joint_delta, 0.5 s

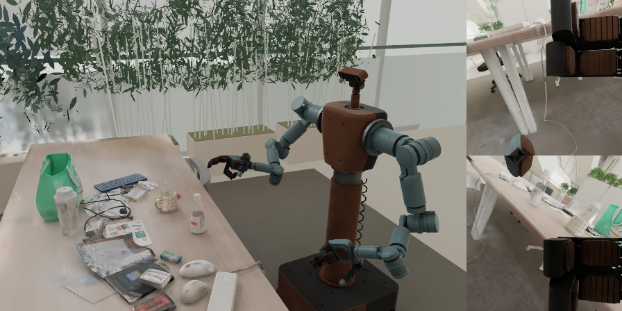R joints 129 -70 -2 77 -53 -99 -14, 518 -293 119, 53 69 -49, -73 67 14, 145, tips -79 -43 124, -126 -204 91, -100 -217 86, -14 -82 61, 5 -92 52. L joints -81 -75 -124 77 -77 -106 -1, 364 363 -104, 82 33 -47, 33 -94 -9, 147, tips -81 47 121, -118 210 87, -92 222 82, -12 82 61, 8 92 53. Torso joints 54. Base. Camera 1313 1477 927, -40 -85 -34, -91 42 0

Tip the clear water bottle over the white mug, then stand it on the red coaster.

Rt500500500i500500500m500500500r500500500l500500500 B523510514
